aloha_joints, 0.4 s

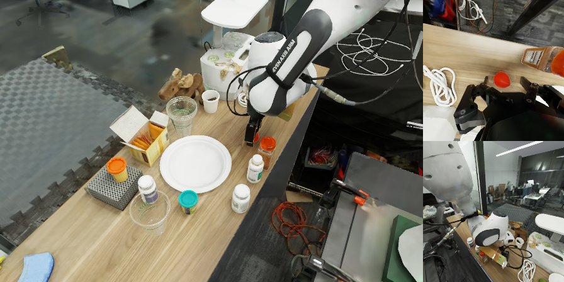R joints -24 36 3 -126 -6 161 -27, 502 -177 30, -2 2 -100, -17 99 2, 83. Camera 295 430 723, 34 -56 -75, -86 -52 0
[-0.422, 0.635, 0.060, -2.191, -0.098, 2.805, -0.467, 1.00]

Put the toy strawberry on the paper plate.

[-0.408, 0.660, 0.045, -2.174, -0.109, 2.835, -0.464, 0.52]
